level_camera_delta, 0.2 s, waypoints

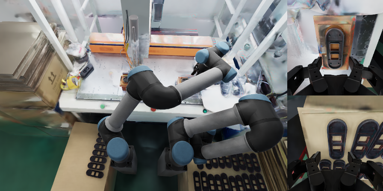R 418 1195 178, -3 87 -48, 100 4 0, 62. L 354 849 664, -29 96 1, -6 0 -100, 62. Camera 983, 0 86 52, 100 0 0

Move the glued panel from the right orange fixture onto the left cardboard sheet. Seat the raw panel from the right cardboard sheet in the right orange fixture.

R501500500500500500499 L500502501500500500501
